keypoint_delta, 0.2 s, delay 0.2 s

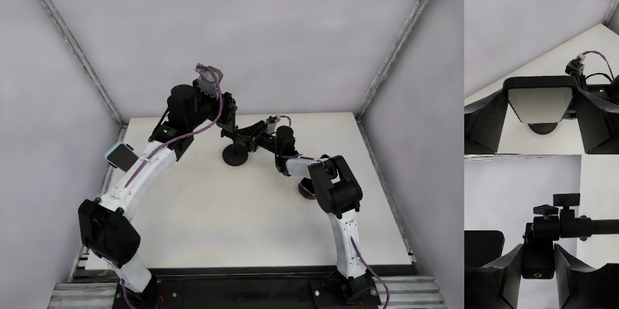R -2 730 595, -83 -1 55, -3 100 -3, 35. L -38 543 577, 55 15 82, 83 1 -56, 76. Camera 904, -2 82 57, 100 2 0

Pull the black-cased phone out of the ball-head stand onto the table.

R499462500499543499501473500 L505473450440515544499531481
